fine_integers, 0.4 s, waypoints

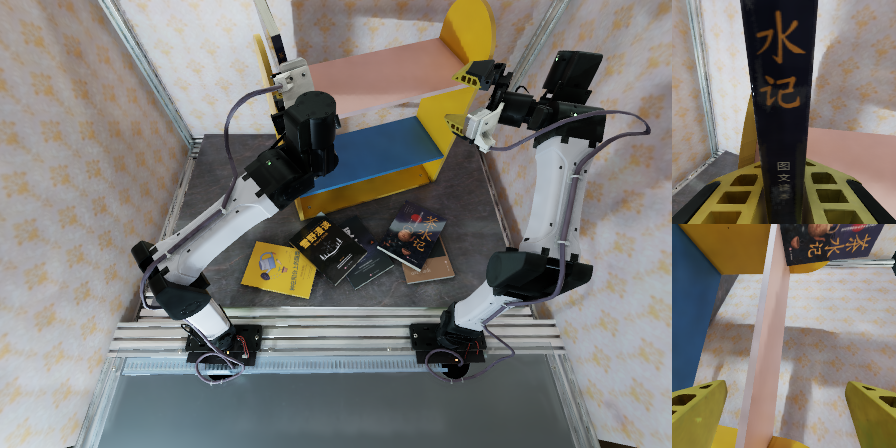R 390 -241 467, 52 84 -18, 11 14 98, 82. L 376 83 492, 94 33 0, 33 -94 12, 15. Camera -112 1 854, 48 0 -87, -1 -100 0
39003,-24147,46749,6163,20900,17551,8210,37630,8344,49238,-20705,-4803,-21047,1502

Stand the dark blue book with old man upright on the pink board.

38987,-24135,46727,6185,20912,17559,8192,37203,9016,49134,-20809,-4997,-21227,4366
